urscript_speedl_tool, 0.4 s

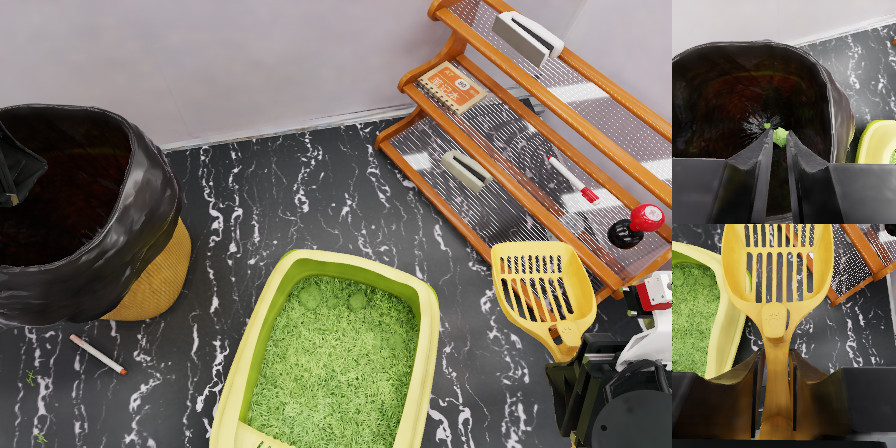R 230 445 64, -1 65 76, 100 0 1, 24. L -328 372 265, 9 54 84, 99 0 -10, 14. Camera 743, -1 89 45, 100 1 0

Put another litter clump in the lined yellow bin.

speedl(in_tool([0.000, 0.000, 0.000, 0.00, 0.00, 0.00]), a=5) # right
rq_move(255) # right
speedl(in_tool([-0.098, -0.077, 0.132, 0.12, -0.28, -0.11]), a=5) # left
rq_move(255) # left
